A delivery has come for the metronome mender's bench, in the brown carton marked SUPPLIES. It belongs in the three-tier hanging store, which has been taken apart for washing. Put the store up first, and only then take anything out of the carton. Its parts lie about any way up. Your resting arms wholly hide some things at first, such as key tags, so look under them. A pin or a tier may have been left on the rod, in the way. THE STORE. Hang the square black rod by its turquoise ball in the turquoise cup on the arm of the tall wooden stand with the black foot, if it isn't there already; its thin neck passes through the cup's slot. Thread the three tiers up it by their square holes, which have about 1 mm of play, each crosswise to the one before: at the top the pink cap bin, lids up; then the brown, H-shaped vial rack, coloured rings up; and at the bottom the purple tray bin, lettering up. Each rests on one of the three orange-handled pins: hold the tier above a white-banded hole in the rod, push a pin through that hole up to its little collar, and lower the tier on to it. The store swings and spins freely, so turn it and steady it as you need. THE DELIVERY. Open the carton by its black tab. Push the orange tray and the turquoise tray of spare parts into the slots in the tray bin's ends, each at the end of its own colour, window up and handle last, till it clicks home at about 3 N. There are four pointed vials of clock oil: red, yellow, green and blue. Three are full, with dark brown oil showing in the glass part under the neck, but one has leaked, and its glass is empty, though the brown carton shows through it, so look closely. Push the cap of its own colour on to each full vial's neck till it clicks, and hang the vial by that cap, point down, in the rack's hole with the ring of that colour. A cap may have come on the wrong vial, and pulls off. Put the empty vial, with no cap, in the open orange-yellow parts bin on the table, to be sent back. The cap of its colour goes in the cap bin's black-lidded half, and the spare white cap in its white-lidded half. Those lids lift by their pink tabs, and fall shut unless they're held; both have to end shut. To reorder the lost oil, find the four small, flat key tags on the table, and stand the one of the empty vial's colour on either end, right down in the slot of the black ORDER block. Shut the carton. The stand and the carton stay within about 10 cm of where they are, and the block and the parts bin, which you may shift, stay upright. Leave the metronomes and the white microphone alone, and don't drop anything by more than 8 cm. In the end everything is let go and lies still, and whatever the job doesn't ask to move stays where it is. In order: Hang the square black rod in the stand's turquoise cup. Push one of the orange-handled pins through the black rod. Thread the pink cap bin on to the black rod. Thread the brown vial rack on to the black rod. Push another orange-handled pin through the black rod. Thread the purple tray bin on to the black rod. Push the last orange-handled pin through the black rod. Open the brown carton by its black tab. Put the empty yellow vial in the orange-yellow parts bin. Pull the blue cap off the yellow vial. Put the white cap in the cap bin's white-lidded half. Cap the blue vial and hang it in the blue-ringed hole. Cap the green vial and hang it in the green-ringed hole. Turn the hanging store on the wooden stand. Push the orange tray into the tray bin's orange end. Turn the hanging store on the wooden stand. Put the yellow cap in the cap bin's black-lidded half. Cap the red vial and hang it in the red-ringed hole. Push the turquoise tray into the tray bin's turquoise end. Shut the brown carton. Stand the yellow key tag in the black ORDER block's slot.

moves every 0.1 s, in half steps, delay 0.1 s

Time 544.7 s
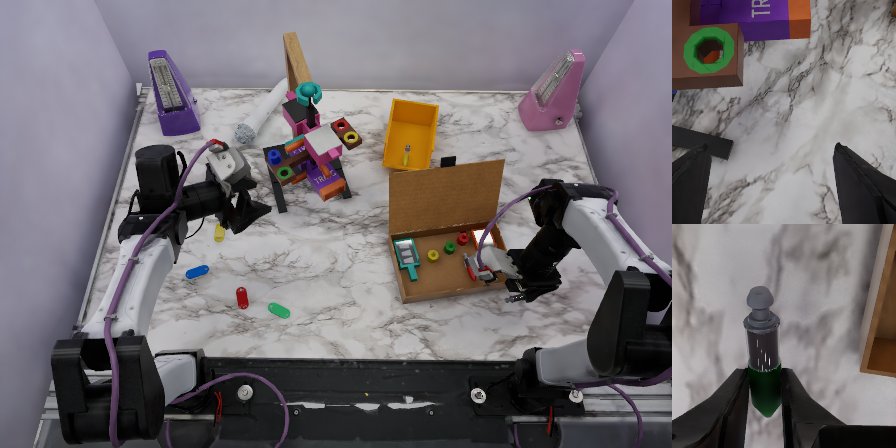C559 R596716339478595478479518596013 L473683375581530550552504414054

R538518405492492498490 L542544443477502511500
R525510436495492497490 L554544458481498511500
R510502471496492498490 L565538472484496510500
R503502490496492498490 L560532483487494507500
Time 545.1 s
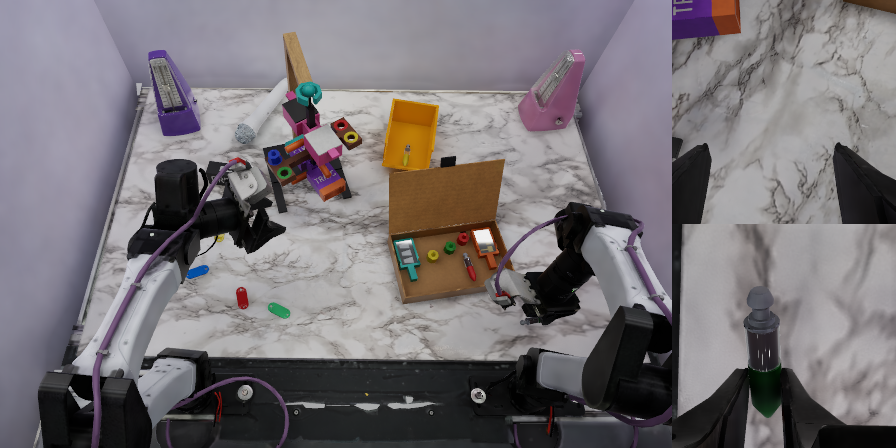C559 R601716329478595479480516597013 L482685366582536545547504412054

R500506491495494497490 L562520502493492505500
R502506492495496497490 L563514518496488504500
R502506492495496497490 L579512521496490504500
R502506492 L557510524496490504500
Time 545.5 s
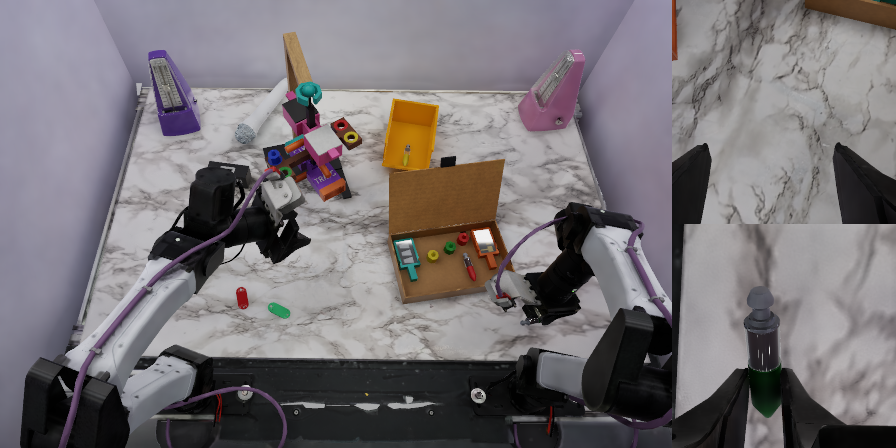C559 R601716329478595479478516596013 L493688362582540542545502411054

R502506492 L557504529498488504500
R503504490 L565494530504488502500
R504504491 L589494527504492502500
R502504492 L571494524503494499500
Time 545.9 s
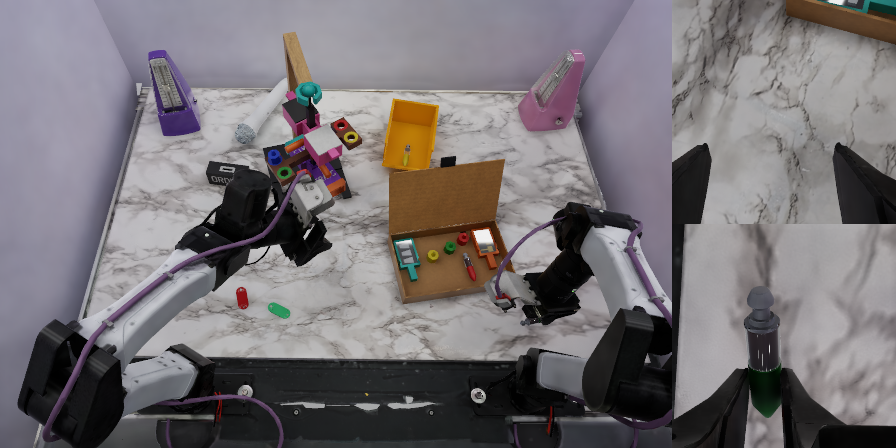C559 R601716329479595479477517596013 L503692362580545540545501411054

R501504494 L566494528503490499500
R499504493 L571492528503490499500
R498504495 L593494524503494499500
R498502495 L575494520
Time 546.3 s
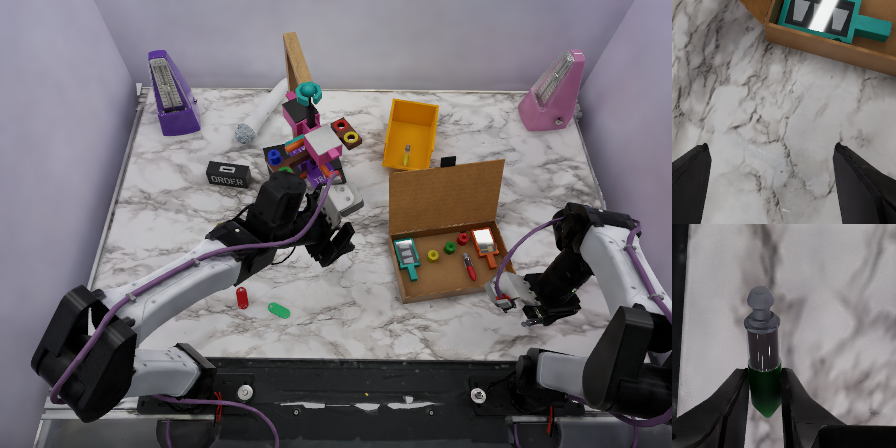C559 R601716329480595477477518596013 L514694363578548539545501410054

L570498521503492499500
L573496523503492499500
L597498521502494501500
L604508520499496502500
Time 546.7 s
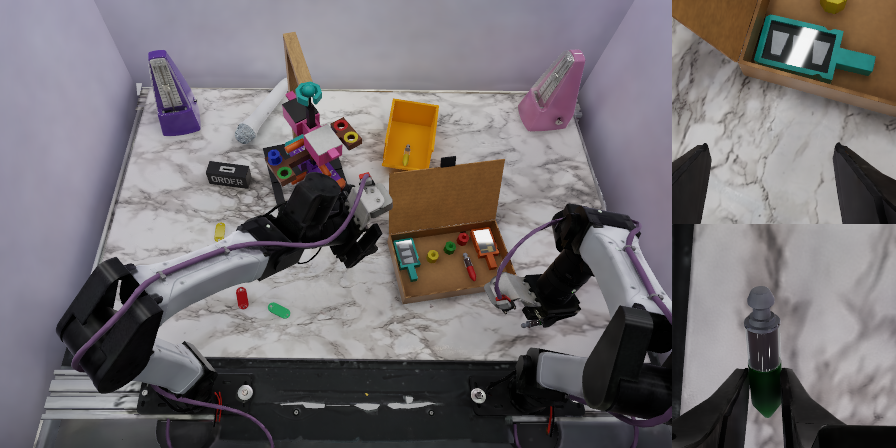C559 R601716328480595476477519596013 L524696363577551538544501410054

L599518520497496505500
L590520520497494505500
L591522523497494505500
L589526522497494505500
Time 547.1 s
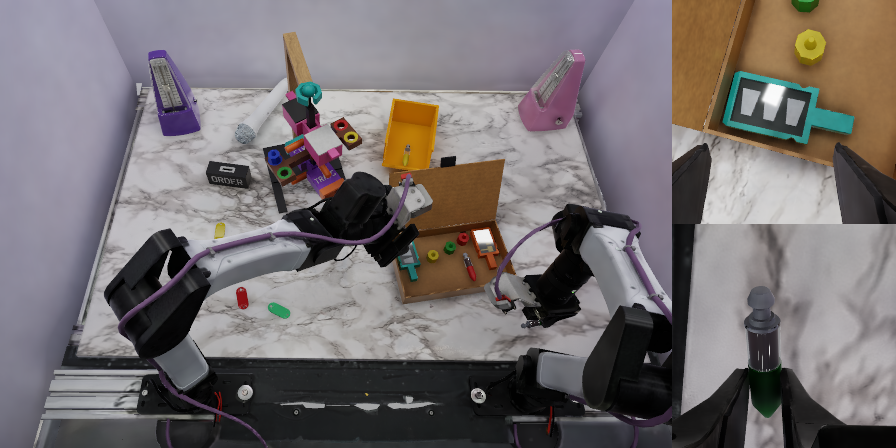C559 R601716328480595476477519595013 L539700365576554536543501410054

L587530523496496507500
L584536524496496509500
L580538524496496509500
L573538523496496509500
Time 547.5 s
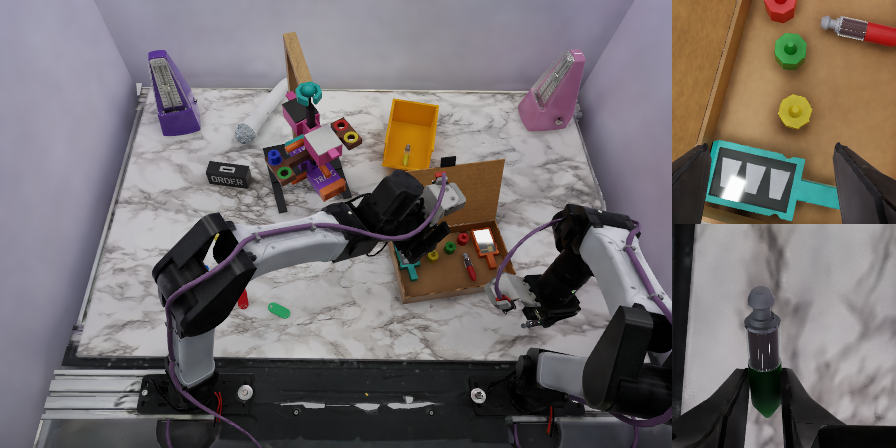C559 R601716328480595476477519595013 L553703368575556535542501409054

L555534519496496507500
L544532515496498507500
L536530513496498507500
L535526515497500505500
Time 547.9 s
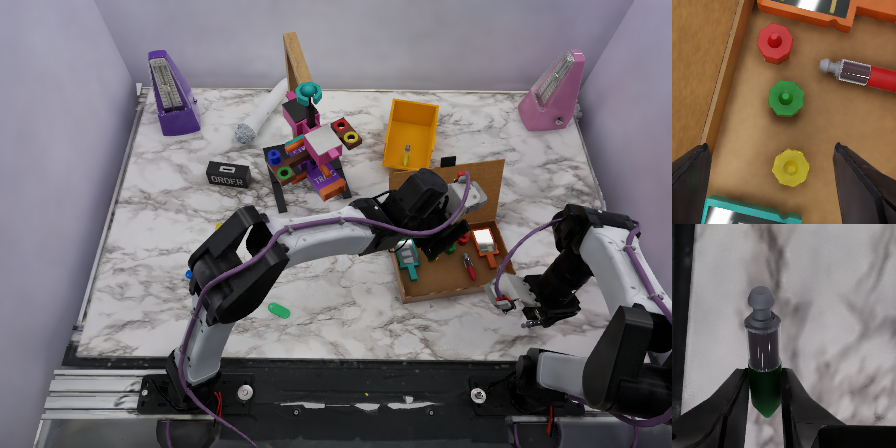C559 R601716328480595476477519595013 L561707371573559535542501409054

L532528512497500505500
L525528508497500505500
L523526507497500505500
L523522507497500505500
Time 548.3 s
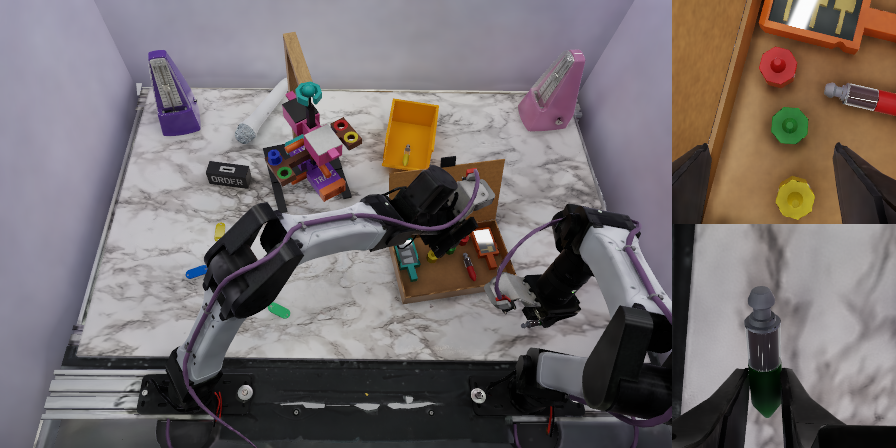C559 R601716328480595476477519595013 L565710373573560534542501409054

L524520505
L522522504497502505500
L517522502497502505500
L513520500
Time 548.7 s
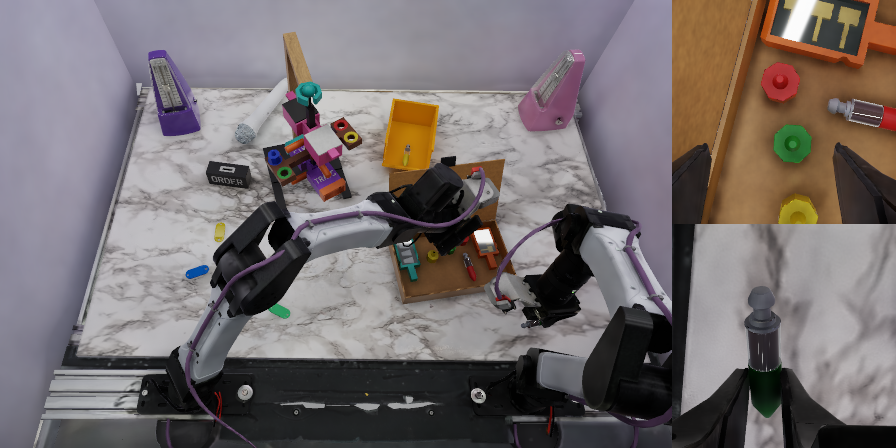C559 R601716328480595476477519596013 L567711375572560534542501409054

L511518496
L511514496
L511514496
L511514496
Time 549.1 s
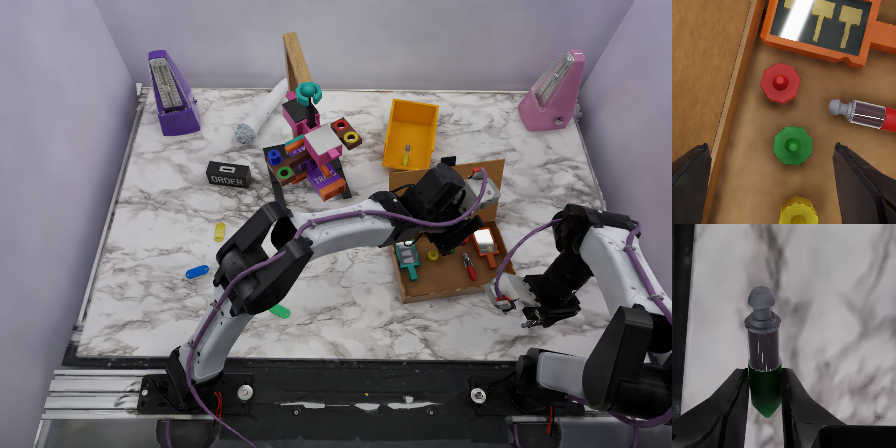C559 R601716328480595476477519596013 L567711375572561533542501409054

L509514496
L504510496
L503502499
L502496501
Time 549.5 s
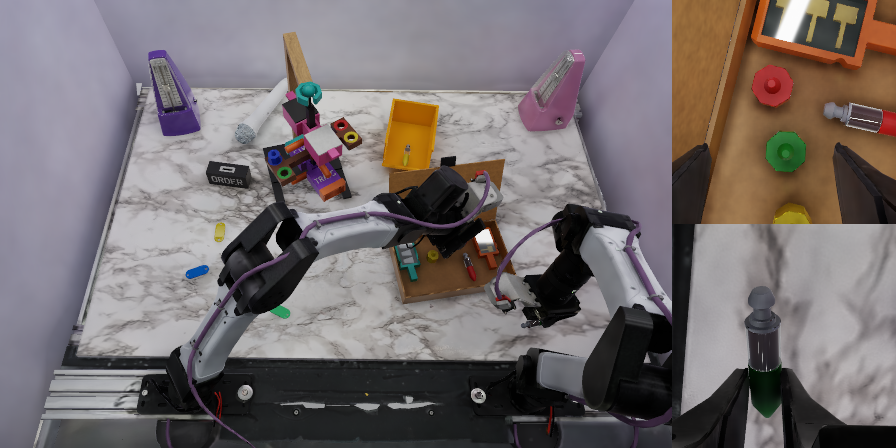C559 R601716328480595476477519596013 L568714374571563532541500409054

L501494503
hold
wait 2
L500510500498514499490
L498522499496526500490
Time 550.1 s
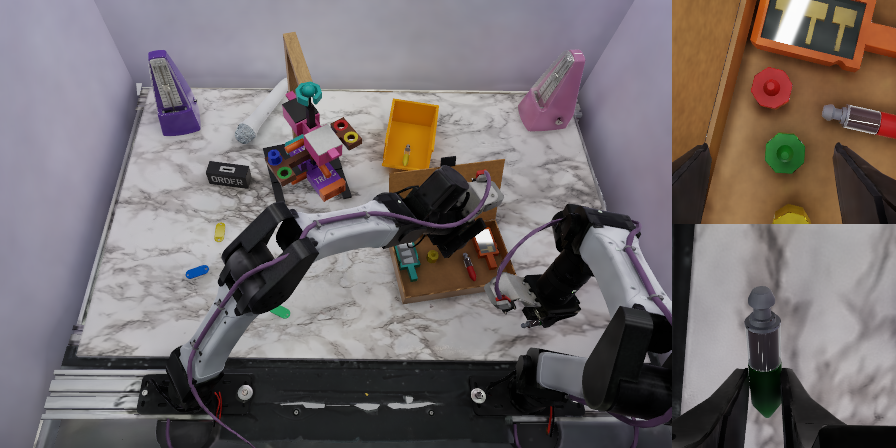C559 R601716328480595476477519596013 L569713374571562532541500409052

L498538499496526500493
L496548500496520500500
L492550503498512499500
L495542502499510497500
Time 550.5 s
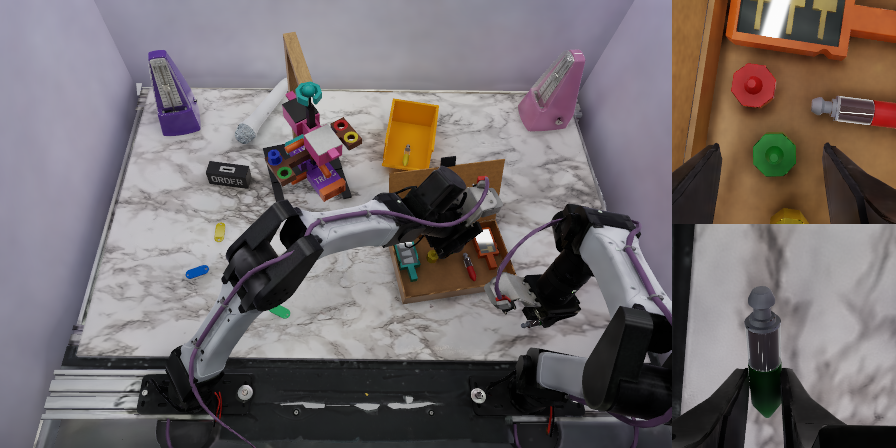C559 R601716328480595476477519596013 L569718373573564524532499405044

L495534502499508497500
L496532503
L495532502499502497500
L495534502
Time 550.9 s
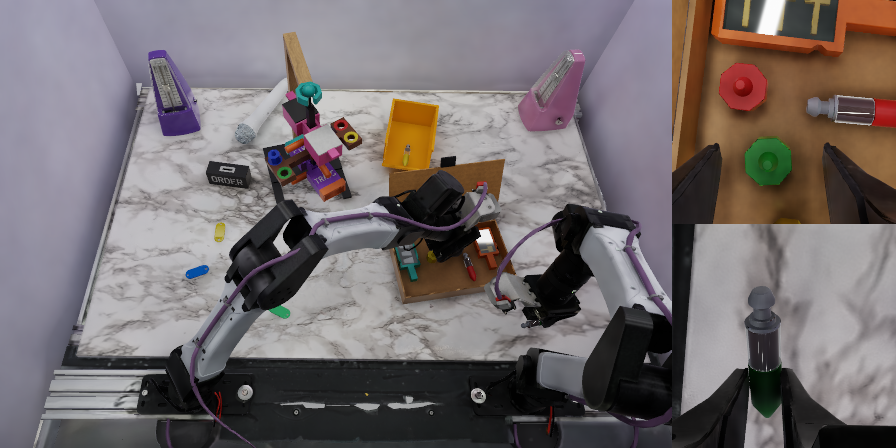C559 R601716328480595476477519596013 L570721373574563522529498404044

L496536500498498499500
L498536499
L497532501
L494526504
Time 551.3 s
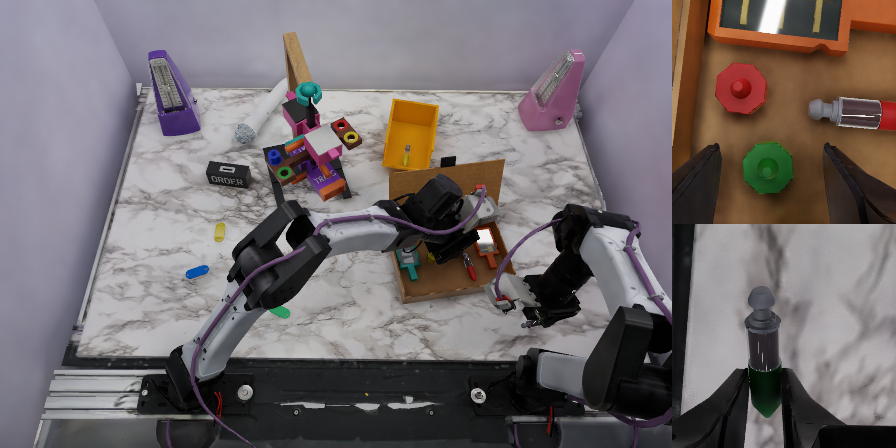C559 R601716328480595476477519596013 L570723373575563522529499404044

L492522503
L492518503
L492518503
L490518502
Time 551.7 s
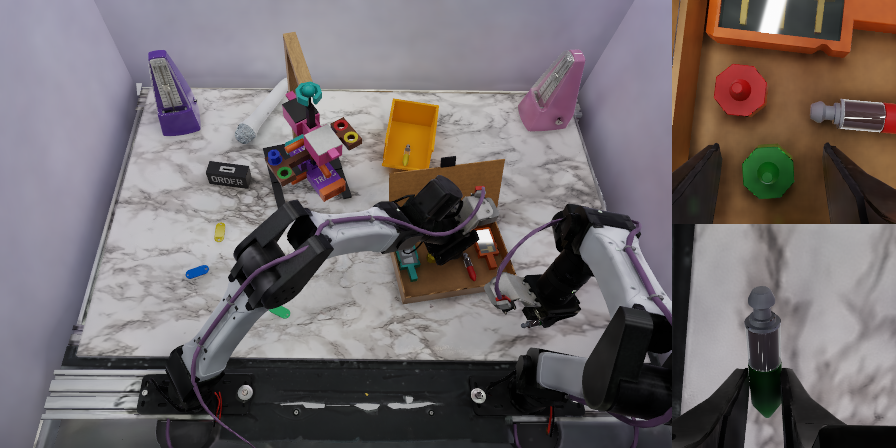C559 R601716328480595476477519596013 L570724373575563522529499404044

L495512502
L497506501
hold
hold
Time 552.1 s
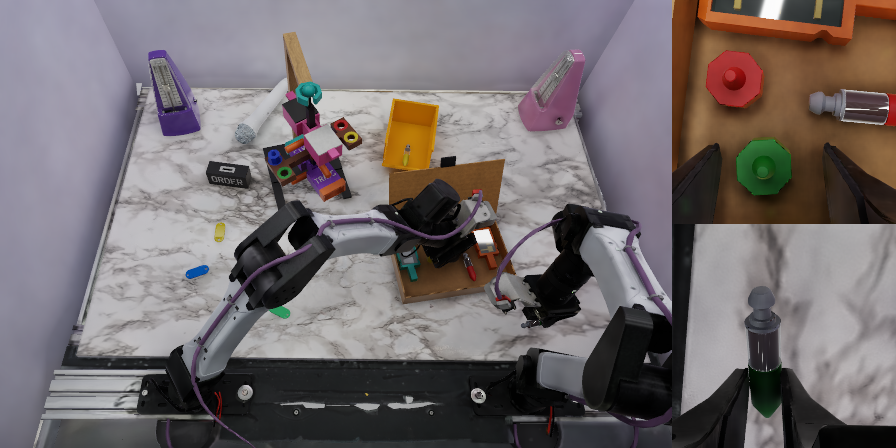C559 R601716328480595476477519596013 L570727372575563522529498404044

hold
hold
L497500501500498500466
L497500501500498500466
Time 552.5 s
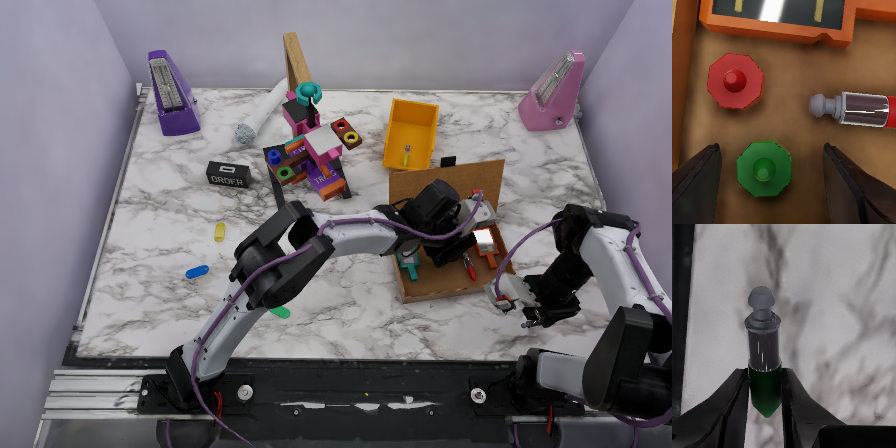C559 R601716328480595476477519596013 L570726372575563522530498404039

L499500502500498500475
L499498502500500500489
L499498502502500501489
L499498502502500501489
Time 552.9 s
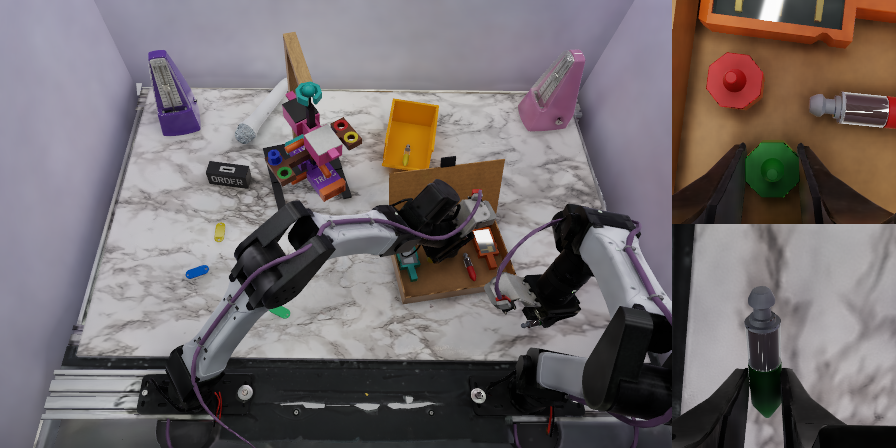C559 R601716328480595476477519596013 L570727372575563522530498405021

L500498500
L499498502
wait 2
L502462501
L504424502501500498490
L502418501
L501412498501500498490
L503418499
L504428500503502495490
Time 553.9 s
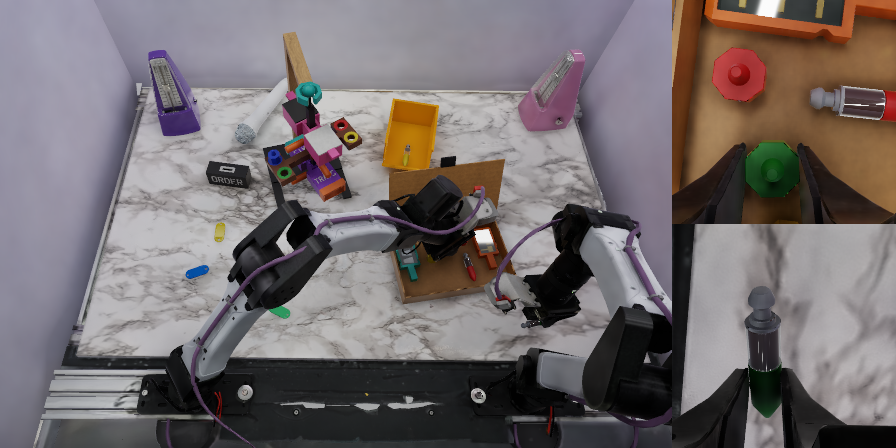C559 R601716328480595477477519596013 L569724372573565521531497405021

L508436502504502493490
L508442502504502493490
L510442503504502493490
L512440504504502491490
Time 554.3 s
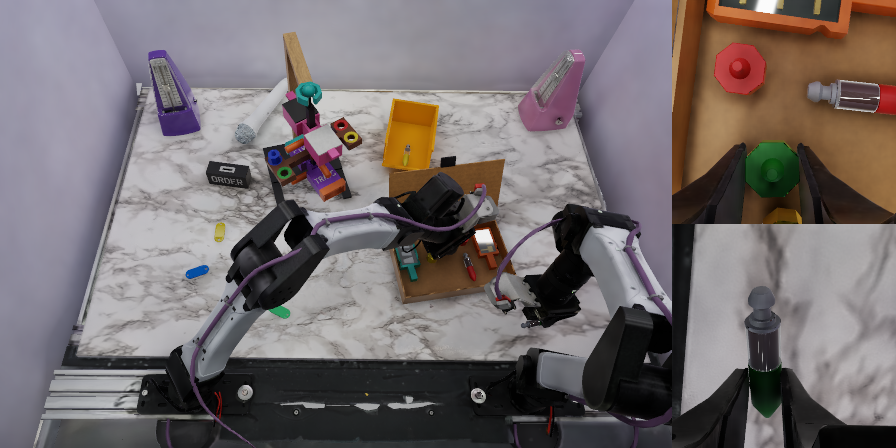C559 R601716328479595477477519596013 L568723372572567521531497405021

L512442504504502491490
L508456502504502491490
L505478498
L502502496
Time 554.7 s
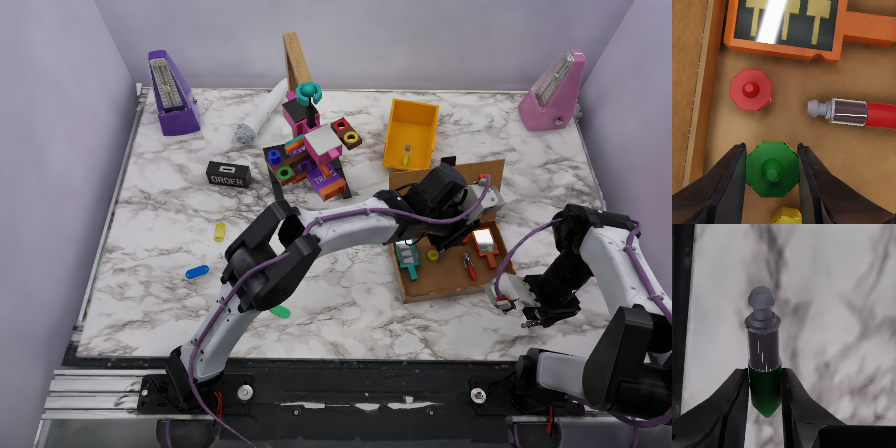C559 R601716328479595477477519596013 L570714373574563523531498405021

L500516496
L500518496
L500518496
L499516497
L499516497
